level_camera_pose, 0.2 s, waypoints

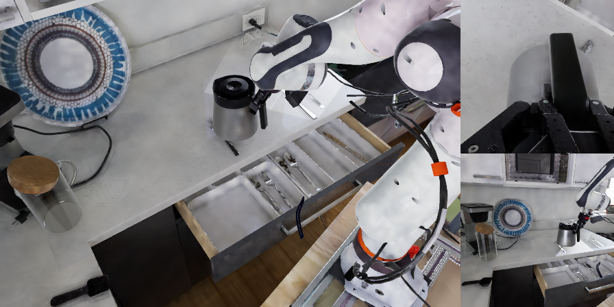R 81 775 855, -29 95 16, -52 -1 -85, 28. Camera 936, 0 76 65, 100 0 0
R520694464471595516448499415028

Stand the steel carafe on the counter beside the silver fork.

R529688471468593519449499414000
